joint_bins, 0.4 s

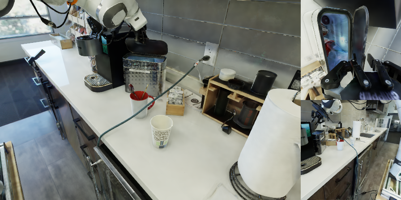R joints 7 25 6 -88 14 155 56, 816 194 306, 60 29 -75, 60 45 66, 36. Camera 233 -585 548, 53 65 -54, 78 -62 2

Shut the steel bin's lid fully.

104 126 150 110 165 136 86 104
